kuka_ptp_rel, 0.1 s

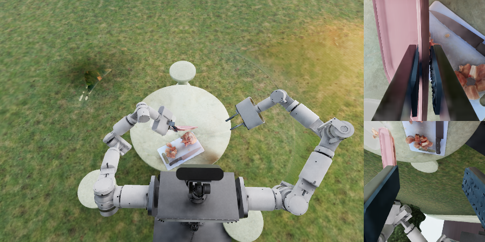R joints 23 59 -17 -73 -30 -72 -87, 435 -216 344, -13 68 -72, -88 -42 -24, 51. L joints -146 -79 142 -97 -69 89 40, 449 116 240, -1 -54 -84, -95 27 -17, 7. Camera -121 42 1355, 50 3 -87, 2 -100 -2

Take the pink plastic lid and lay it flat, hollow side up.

R: GRIP(49.9)
L: PTP_REL {A1 0.65, A2 0.39, A3 -0.30, A4 -0.13, A5 0.43, A6 -0.88, A7 0.94}
L: GRIP(0.0)
